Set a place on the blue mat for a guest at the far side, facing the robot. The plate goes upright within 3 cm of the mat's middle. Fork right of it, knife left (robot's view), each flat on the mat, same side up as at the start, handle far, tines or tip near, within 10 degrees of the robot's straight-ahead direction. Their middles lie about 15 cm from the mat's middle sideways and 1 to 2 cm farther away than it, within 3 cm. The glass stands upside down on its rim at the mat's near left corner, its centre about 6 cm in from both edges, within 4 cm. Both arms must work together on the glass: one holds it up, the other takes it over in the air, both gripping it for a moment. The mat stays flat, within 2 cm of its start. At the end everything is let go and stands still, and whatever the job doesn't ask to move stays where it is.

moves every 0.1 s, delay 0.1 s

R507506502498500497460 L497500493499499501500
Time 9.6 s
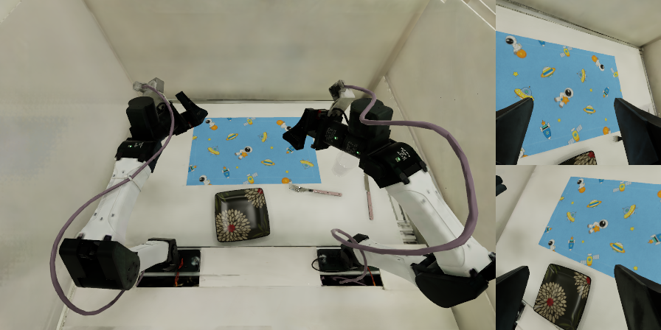C559 R537626358442536573581538545094 L454634381533531589581443490095

R514512504495500495460 L493499486498499502500
R524522508492501491460 L488498475497498504500
R530528510490500488483 L485495465497497506500
R526524507491498489488 L484495466498497507500
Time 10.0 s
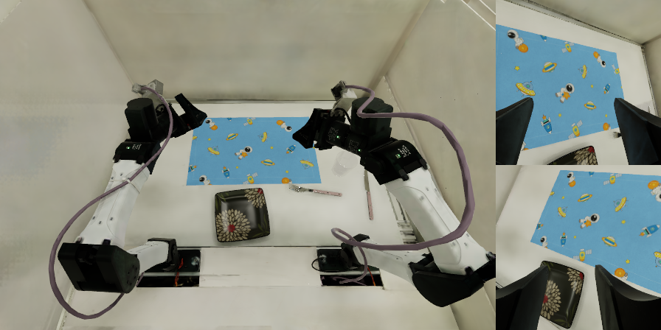C559 R542630360446544572584537540048 L453634378532533589582443492095

R527522505491496488500 L483496464496497508500
R527521504491495488500 L482500465494496508500
R528521504492495488500 L480502466493496509500
R529524505491496487500 L482494468495496508500
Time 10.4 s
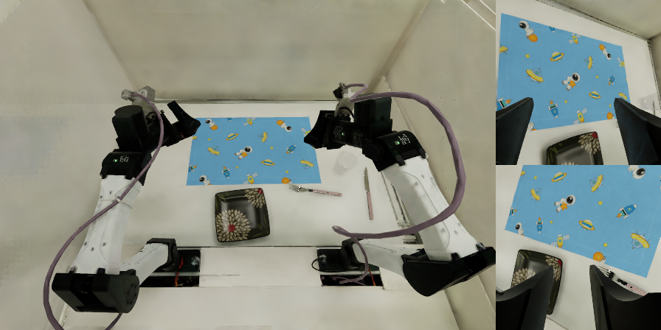C559 R552639363454558567589531535040 L449633367528538588584446496095

R530526504490495487500 L483486471497497508500
R529523505490495487500 L486480475499497508500
R531524506490496487500 L489479481500498507500
R531525506490496487500 L491481486500498506500
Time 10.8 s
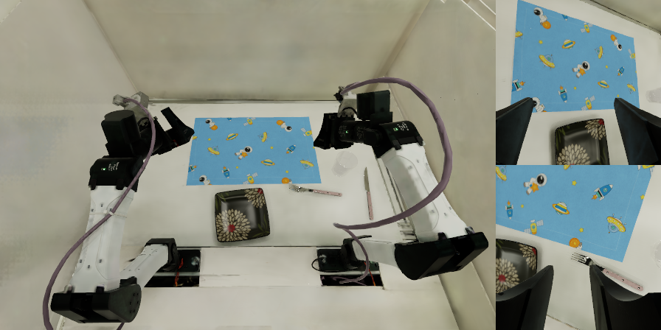C559 R562648366462570560592523531040 L446631360524544587587451501095

R530524505490496488500 L493482491500498505500
R532525506490496487500 L494485494501498505500
R534526507490497486500 L495488497501499504500
R533525507490497486500 L496492499501499503500
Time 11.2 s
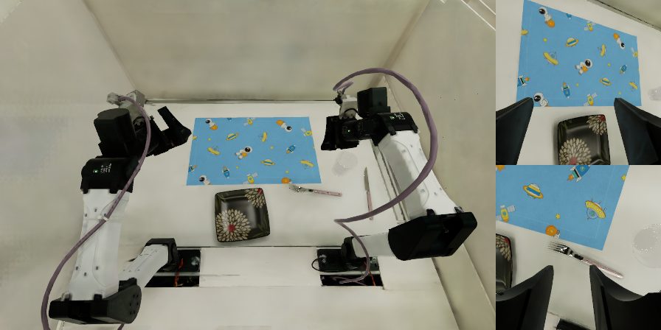C559 R571657369470581550594516530040 L445628357521546586588453503095

R534526507490498485500 L496492500502499503500
R535527507489498485500 L497490500503500503500
R535525507490498486500 L497489500503500503500
R534525507490498486500 L497490500503500502500
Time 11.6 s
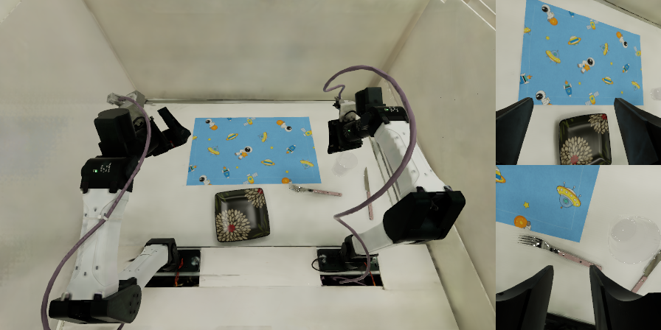C559 R580667371480589540595507530040 L444629356520547586589454504095

R531523506491498487500 L498492501
R526519505492498488500 L499498501
R521513503494498490500
R518510502495499492500
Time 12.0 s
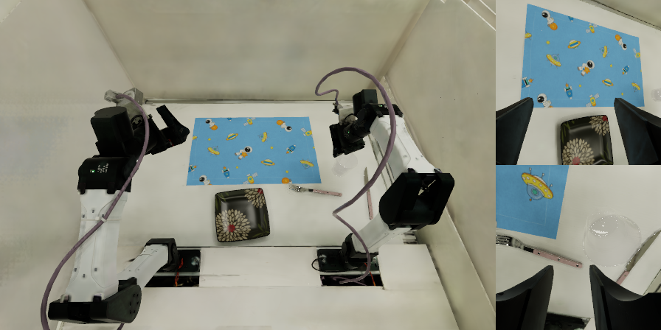C559 R587675374491594532595499530040 L444626356520545587589455503095

R515508501496499493500
R513508501496499494500
R511508502496499495500
R509506502497499496500
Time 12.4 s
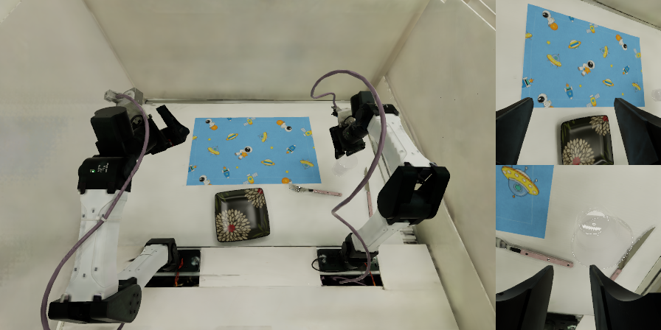C559 R590678374496596528595496530040 L444626356520545587589455503095

R507505501498499497500
R506504501
R505506501
R505507501
